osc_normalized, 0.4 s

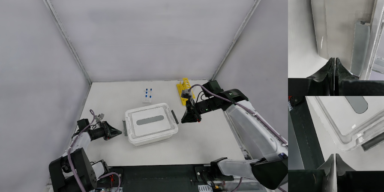R 210 -124 247, 2 80 -61, 89 -29 -36, 0. L 220 236 102, 52 -76 -39, 9 -40 91, 0. Camera -76 73 802, 63 0 -77, -2 -100 -2

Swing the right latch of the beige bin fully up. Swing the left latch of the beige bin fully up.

[0.233, -0.192, -0.192, 0.172, 0.331, -0.237, 1.00, 0.000, 0.000, 0.000, 0.000, 0.000, 0.000, 1.00]
